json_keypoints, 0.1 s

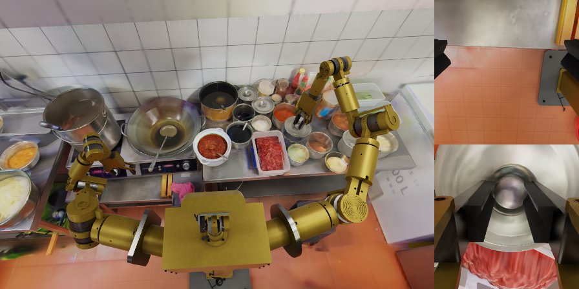R 530 -471 417, 0 2 -100, -87 -50 -1, 26. L 359 483 276, 2 -1 -100, 3 -100 1, 91. Camera -181 -10 1428, 52 -1 -85, -5 -100 -2
{"right": {"points": [530.3, -472.5, 537.3, 550.4, -459.3, 417.5, 510.4, -482.1, 417.2]}, "left": {"points": [356.7, 484.2, 395.7, 360.4, 427.8, 276.2, 357.6, 538.7, 275.3]}}

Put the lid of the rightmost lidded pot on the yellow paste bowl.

{"right": {"points": [515.1, -506.4, 538.2, 524.7, -498.4, 418.4, 507.4, -508.4, 418.1]}, "left": {"points": [356.7, 484.2, 396.0, 360.5, 427.6, 276.6, 357.7, 538.6, 275.4]}}
